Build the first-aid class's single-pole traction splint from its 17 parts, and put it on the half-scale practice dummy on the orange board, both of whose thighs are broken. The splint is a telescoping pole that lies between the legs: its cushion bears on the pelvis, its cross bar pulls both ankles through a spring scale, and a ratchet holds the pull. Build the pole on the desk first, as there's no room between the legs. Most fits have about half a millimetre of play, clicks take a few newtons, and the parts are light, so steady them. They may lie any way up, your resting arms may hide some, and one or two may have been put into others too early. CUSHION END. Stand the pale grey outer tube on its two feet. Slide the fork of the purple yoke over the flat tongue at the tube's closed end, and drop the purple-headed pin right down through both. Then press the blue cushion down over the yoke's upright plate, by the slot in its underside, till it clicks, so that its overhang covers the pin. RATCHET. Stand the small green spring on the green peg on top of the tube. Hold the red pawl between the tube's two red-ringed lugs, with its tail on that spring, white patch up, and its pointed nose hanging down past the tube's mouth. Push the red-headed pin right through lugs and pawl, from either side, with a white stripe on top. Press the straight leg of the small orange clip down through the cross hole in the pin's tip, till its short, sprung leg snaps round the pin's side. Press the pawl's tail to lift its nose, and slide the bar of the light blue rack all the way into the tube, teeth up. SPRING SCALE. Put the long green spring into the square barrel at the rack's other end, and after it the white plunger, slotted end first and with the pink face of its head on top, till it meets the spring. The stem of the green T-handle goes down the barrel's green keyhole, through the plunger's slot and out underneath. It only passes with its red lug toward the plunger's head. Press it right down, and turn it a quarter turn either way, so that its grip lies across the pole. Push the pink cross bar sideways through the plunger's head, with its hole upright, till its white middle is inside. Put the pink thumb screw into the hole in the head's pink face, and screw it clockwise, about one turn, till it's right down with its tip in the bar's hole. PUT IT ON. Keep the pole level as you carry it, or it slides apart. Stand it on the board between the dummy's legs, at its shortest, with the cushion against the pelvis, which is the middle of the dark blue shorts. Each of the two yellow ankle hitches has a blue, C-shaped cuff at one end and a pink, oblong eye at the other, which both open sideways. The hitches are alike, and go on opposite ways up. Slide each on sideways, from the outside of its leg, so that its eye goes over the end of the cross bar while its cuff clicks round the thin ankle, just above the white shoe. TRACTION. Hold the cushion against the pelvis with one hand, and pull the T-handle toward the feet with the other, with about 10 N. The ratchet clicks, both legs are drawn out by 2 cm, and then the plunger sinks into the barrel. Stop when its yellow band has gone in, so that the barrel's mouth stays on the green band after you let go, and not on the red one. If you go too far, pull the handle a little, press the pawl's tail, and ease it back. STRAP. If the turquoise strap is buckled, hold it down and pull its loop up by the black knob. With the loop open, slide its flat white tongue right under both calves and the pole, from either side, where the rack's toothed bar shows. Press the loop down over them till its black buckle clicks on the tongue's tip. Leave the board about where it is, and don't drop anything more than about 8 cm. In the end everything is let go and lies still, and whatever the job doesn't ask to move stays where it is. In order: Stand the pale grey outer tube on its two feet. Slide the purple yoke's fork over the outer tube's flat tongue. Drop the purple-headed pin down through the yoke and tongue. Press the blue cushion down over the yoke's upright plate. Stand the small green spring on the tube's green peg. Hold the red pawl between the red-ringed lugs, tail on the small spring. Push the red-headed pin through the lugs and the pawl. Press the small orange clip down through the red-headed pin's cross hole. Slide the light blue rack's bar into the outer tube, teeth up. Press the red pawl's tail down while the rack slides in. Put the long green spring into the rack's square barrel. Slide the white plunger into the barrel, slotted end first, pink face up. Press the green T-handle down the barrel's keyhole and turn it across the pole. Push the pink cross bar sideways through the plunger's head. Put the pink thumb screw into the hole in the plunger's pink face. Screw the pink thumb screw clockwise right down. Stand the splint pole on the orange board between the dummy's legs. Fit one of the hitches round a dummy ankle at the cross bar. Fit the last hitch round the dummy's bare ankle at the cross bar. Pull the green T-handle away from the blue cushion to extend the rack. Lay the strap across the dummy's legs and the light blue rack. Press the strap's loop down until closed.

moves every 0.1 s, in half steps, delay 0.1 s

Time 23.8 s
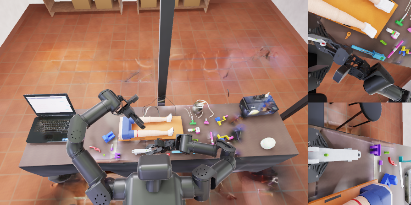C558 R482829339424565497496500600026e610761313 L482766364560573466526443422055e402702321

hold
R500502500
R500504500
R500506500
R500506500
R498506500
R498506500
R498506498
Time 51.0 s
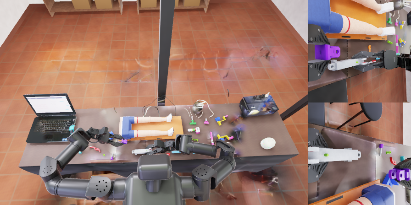C558 R482831339424565497496500600026e610762313 L439808350578563502500504400030e367739277

L494502500
hold
hold
hold
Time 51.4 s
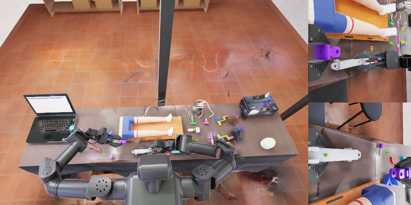C558 R482831339424565497496500600026e610762313 L439808350578563502500504400030e367740276

L502514496500500498490e502504504
L515548483499500490490e503514510
L530586462495496484490e507528516
L533606438491494481490e509538515
L530596432491494481490e509538511
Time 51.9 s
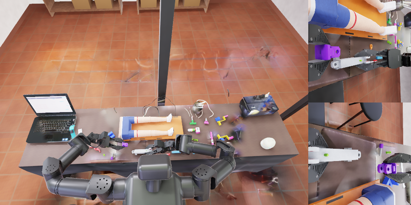C558 R482831339424565497496500600026e610762313 L444821344584555504502503400030e368743278

L519566447493496488490e508528506
L507530474496498496490e504512502
L502508496
hold
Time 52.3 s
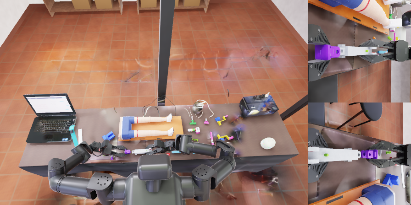C558 R482831339424565497496500600026e610762313 L446829338586550504504500400030e369747279

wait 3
L504502500
L508504500
L510504501
L510504499
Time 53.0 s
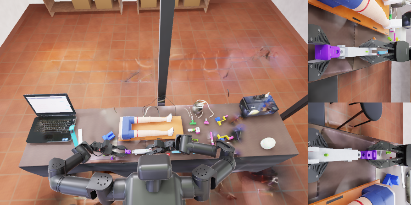C558 R482831339424565497496500600026e610762313 L448830338586550504504501400030e369748279

L506504498
L506504496
L508504498
L508502498
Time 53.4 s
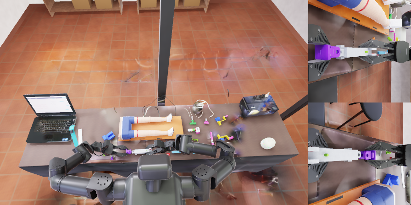C558 R482831339424565497496500600026e610762313 L449830338586550504504501400030e369748280

L508502496
L506504498
L506504498
L506506498
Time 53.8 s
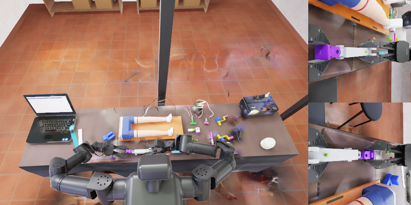C558 R482831340424565497496500600026e610762313 L449831339586551504504501400030e369748280

L508506496
L508504496
L506500496
L506500498
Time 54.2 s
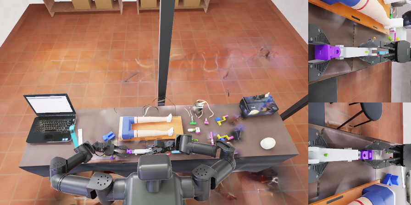C558 R482831339424565497496500600026e610762313 L450831338586550504504501400030e369749281

L506500498
L508500498
L508498498
L506498498
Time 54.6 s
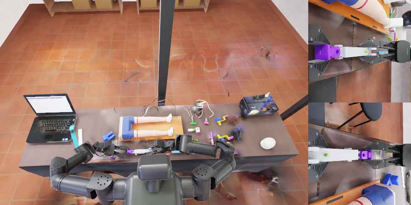C558 R482831339424565497496500600026e610762313 L452831338586550504504500400030e369749281

hold
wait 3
L502500502
L504500502
L506500500
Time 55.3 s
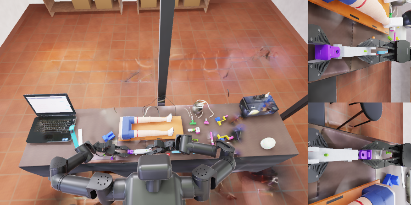C558 R482831339424565497496500600026e610762313 L452831338586550504504500400030e369749281

L508500500
L508500500
L506500500
L506500500
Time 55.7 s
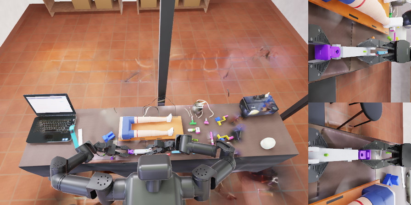C558 R482831339424565497496500600026e610762313 L453831338586550504504500400030e369749281

L504500500
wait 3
L504500500
L504500500
hold
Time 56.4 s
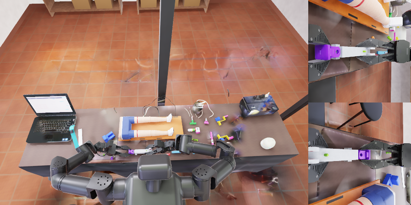C558 R482831339424565497496500600026e610762313 L454831338586550504504500400030e369749281

hold
L502500500500502500514
L502500500500502500509
L498500500500500500507
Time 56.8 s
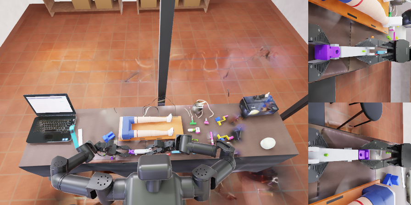C558 R482831339424565497496500600026e610762313 L455831338586550503504500400037e370749282

hold
hold
hold
hold
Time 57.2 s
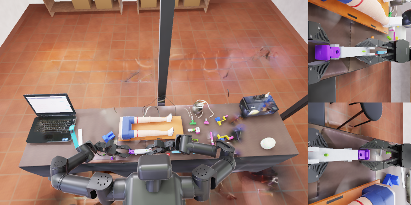C558 R482831339424565497496500600026e610762313 L454831338586550504504501400038e369748281

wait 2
L490492499
L480482499
L466466502
L458452502
L468436504502500500517
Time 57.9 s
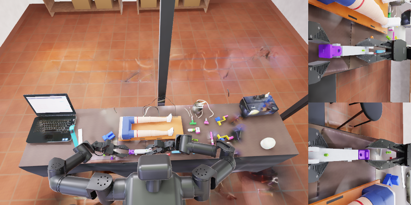C558 R482831339424565497496500600026e610762313 L448825337586550503504500400038e368746277

L484424505502500500517
L498448504502500500514
L502480504502500500506
L504498500
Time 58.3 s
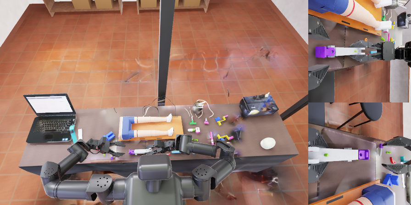C558 R482831339424565497496500600026e610762313 L445816338586551503504500400054e366742272

hold
hold
L502498498502502500500e500500500
L505498490506508502500e500498500
L507496478510514507500e500496498
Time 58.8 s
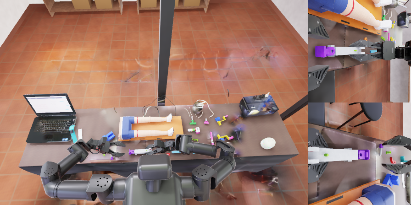C558 R482831339424565497496500600026e610762313 L446816337586551503502502400055e366742272

L508498466514522509500e498494494
L508500456517528511500e498494494
L507502450521534515500e498494492
L503502446523538517500e499492488
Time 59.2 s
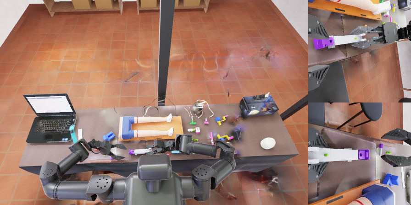C558 R482831339424565497496500600026e610762313 L447817328580560493481513403055e366741271

L499504446527540518500e499492488
L493510446531544520500e499492486
L485514449531546524500e499494486
L476516457533546526500e499494484
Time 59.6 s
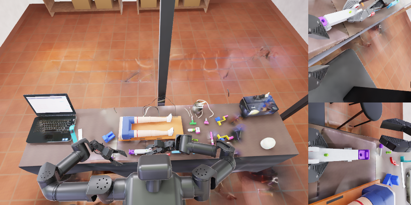C558 R482831339424565497496500600026e610762313 L445821317565574483449526418055e366739268

L468518464535546528500e499496482
L463520472535546528500e499500482
L459520486536546530500e499502484
L454516499536544530500e499502484
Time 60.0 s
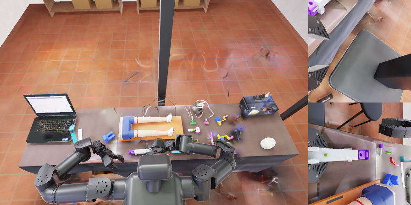C558 R482831339424565497496500600026e610762313 L436826312541590487419529449055e366738265

L455512510536540530500e501504484
L455508520534536530500e501504484
L459502524533532528500e501504486
L460496530531528528500e501504488
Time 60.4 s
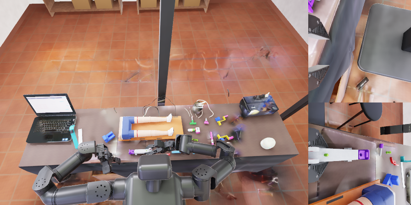C558 R482831339424565497496500600026e610762313 L425828316518598503404518479055e366739262

L464492532527526525500e501506490
L470490530523522521500e500506492
L477490527519516517500e500504492
L485492519515510511500e500502492
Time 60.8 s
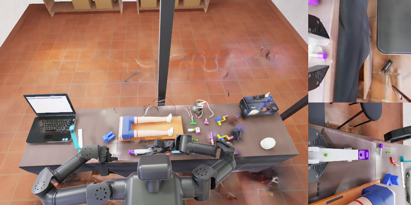C558 R482831339424565497496500600026e610762313 L418827323503598519400504496055e366740261

L491494512510506507500e500502494
Le500502498
hold
hold
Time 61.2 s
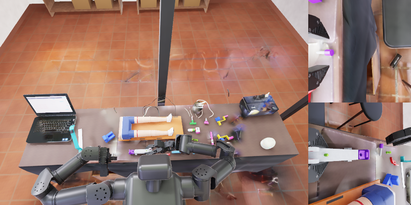C558 R482831339424565497496500600026e610762313 L417826324501597523400501499055e366740260

hold
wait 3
L500510502498500500474
L500520504498500498474
L500528506500498498480
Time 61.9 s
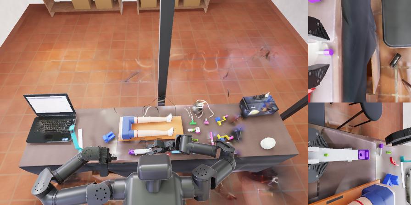C558 R482831339424565497496500600026e610762313 L417828325501597523400501499037e366740261

L498530504500498500492
L502530504
L502530504
L500522502
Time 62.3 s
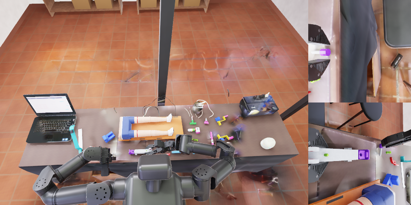C558 R482831339424565497496500600026e610762313 L417833326501597523400501499030e366740263

L500516500
L500510502
L500508502
L500504502498500498485
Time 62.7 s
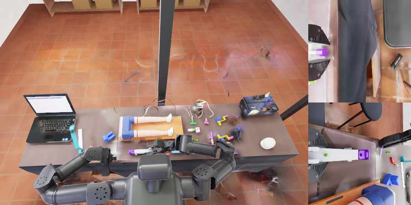C558 R482831339424565497496500600026e610762313 L417835326501597523400501499030e366740265

L500502500498500498485
L500500500500500500488
L500500502502500500495
hold
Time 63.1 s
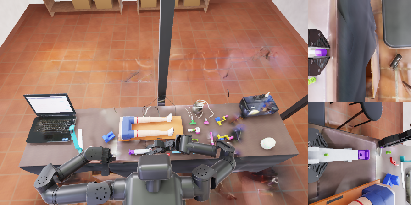C558 R482831339424565497496500600026e610762313 L417836326501597522400501499016e366740265

hold
hold
L502500500500500500492
L502500502500500500492
L500500500500500500492
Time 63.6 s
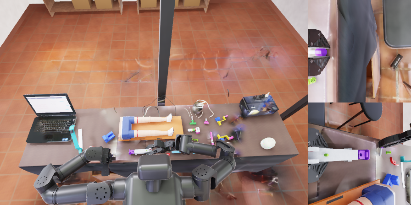C558 R482831339424565497496500600026e610762313 L417836326502597522400502499016e366740265

hold
hold
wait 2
L500494500
L500490500
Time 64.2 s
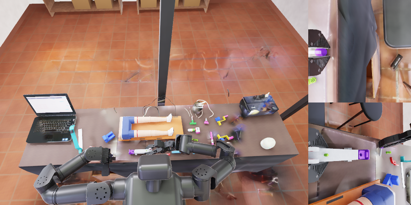C558 R482831339424565497496500600026e610762313 L417835326502597522400502499016e366740264

L500462502
L500436502
L500414508
L498406508
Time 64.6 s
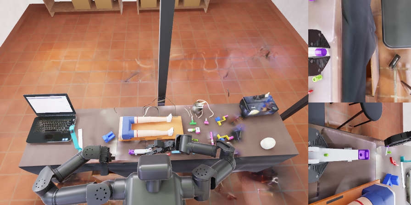C558 R482831339424565497496500600026e610762313 L417825325502598521400502498016e366739262

L497402510
L497402510
L497404510
L498404508
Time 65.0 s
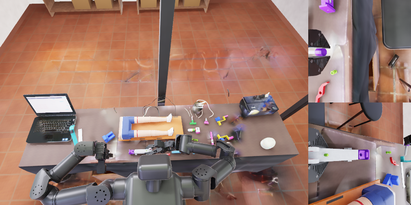C558 R482831339424565497496500600026e610762313 L417805325502598521400502499016e366738261

L498404508
L497402510
L496442508
L496480508
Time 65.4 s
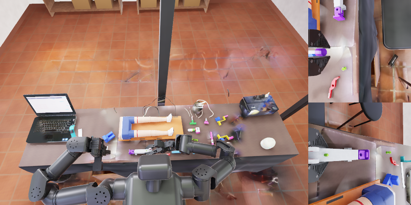C558 R482831339424565497496500600026e610762313 L417788326502597522400502499016e365736262

hold
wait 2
L508504496494498496490e500500504
L533516480481496481490e499498510
L568530460464492464490e499498516
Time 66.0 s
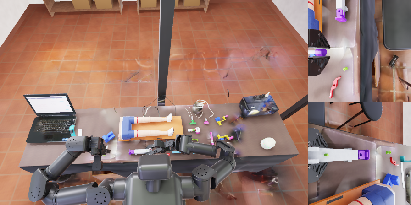C558 R482831339424565497496500600026e610762313 L420789324507598517400508498016e365736264

L595534443449486449490e501498522
L613526440435476438490e500498530
L619510452426464434490e502502534
L615500478419452435490e504506538
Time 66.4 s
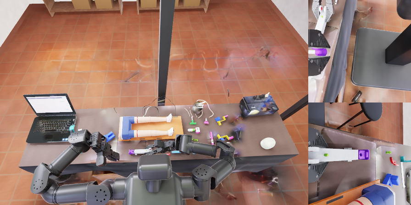C558 R482831339424565497496500600026e610762313 L444792313550585481415544471016e366736269

L600500511419440441490e504510536
L578514546419432451490e506514534
L550538573422428464490e506516534
L521566585429428476490e506518530
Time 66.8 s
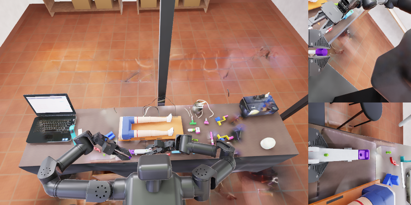C558 R482831339424565497496500600026e610762313 L463791322587543478461536415016e367738276

L498588582439434487490e507518522
L482596567450444495490e507518520
L477586547462458500490e505514514
L483558523476476503490e504510508
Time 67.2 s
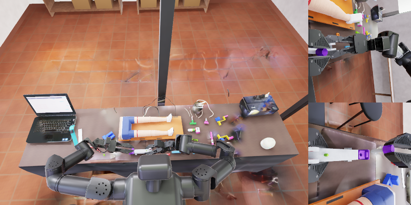C558 R482831339424565497496500600026e610762313 L461807338594533503502504400016e368741280

L492528506490490501490e502504504
L498508500
hold
hold
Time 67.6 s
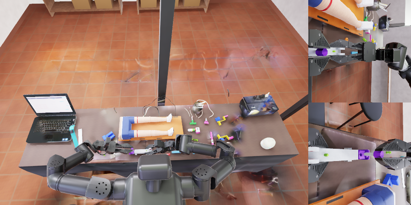C558 R482831339424565497496500600026e610762313 L460811339594534506506500400016e368742281

hold
L500504502
L500506500
L500506498
L500508498500502500490
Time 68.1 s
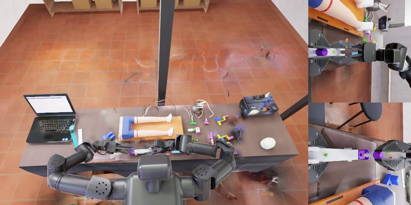C558 R482831339424565497496500600026e610762313 L460811339594534506506500400016e368742282

L500508498
L498508498
L498508498
L500508498
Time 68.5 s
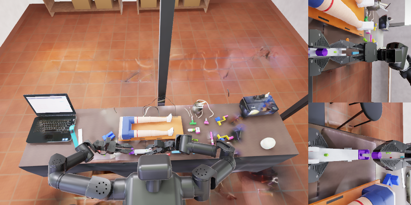C558 R482831339424565497496500600026e610762313 L460812339594534505506500400016e369742283

L500508498500502502490
L500508498
L498506498
L498506498
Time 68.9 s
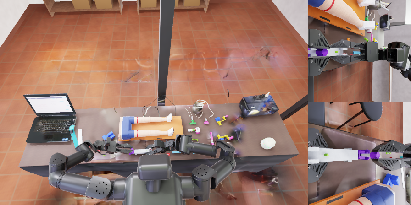C558 R482831339424565497496500600026e610762313 L460813339594535505505500400016e369743284

L500506498
L500506496
L500508498
L500508498
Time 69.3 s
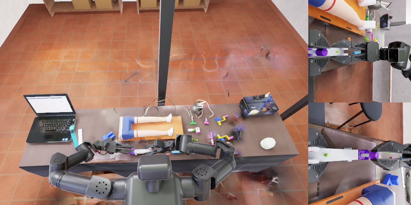C558 R482831339424565497496500600026e610762313 L460814339594535505505500400016e369743285

L500508498
L498508498
L500508498
L500508498
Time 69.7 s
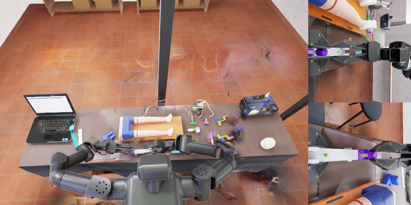C558 R482831339424565497496500600026e610762313 L460815339594535505505500400016e369743285

L500508498
L498508498
L498508498
L500508498
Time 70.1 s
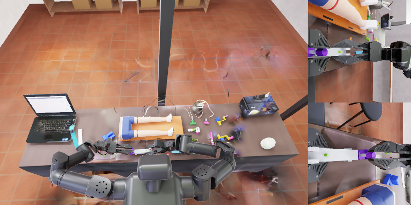C558 R482831339424565497496500600026e610762313 L460817339594535504505500400016e370744286

L500508498
L500506498
L500506498
L500508498
